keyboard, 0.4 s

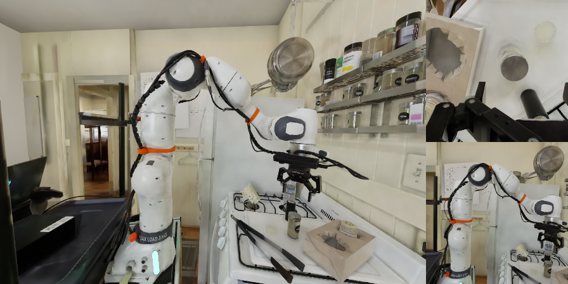R 346 249 527, -1 100 0, -64 0 77, 87. Camera 483, 0 8 100, 100 -5 0

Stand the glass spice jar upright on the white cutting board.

esc
